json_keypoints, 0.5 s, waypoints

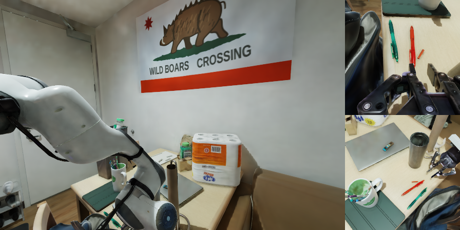R 512 -116 56, 15 79 -59, 99 -8 14, 28. Camera 224 -624 575, 74 66 -11, 67 -75 -2
{"arm": {"points": [493.7, -210.6, 126.5, 488.2, -113.7, 52.1, 535.6, -117.6, 58.9]}}

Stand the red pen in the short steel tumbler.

{"arm": {"points": [491.0, -170.5, 108.5, 488.7, -75.3, 31.5, 536.4, -80.6, 38.8]}}
